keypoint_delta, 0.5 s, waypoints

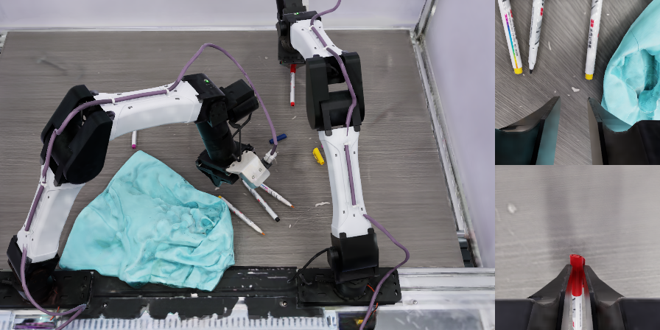R 115 1025 1007, 7 81 58, 100 -5 -5, 13. L -50 1006 649, 27 94 -23, -64 -1 -77, 28. Camera 1070, 0 83 56, 100 0 0

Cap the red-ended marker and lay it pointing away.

R484498503491494504466498508 L503497500511501512505497505
